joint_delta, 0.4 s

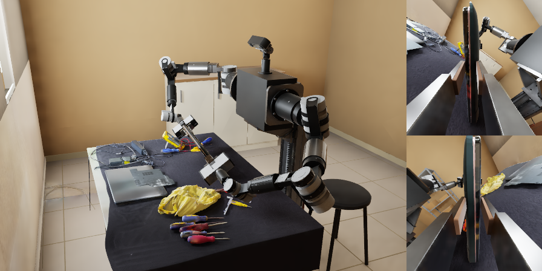R joints -3 55 -44 -103 58 -44 47, 348 -173 138, 8 100 0, 81 -7 -58, 20. L joints 16 38 25 -111 -21 -38 -73, 373 176 139, -7 -100 -1, -81 5 58, 16. Camera 947 1677 837, -32 -88 -34, -94 34 0

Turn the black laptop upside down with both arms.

R477511491511510485541496 L509507514513493487456495
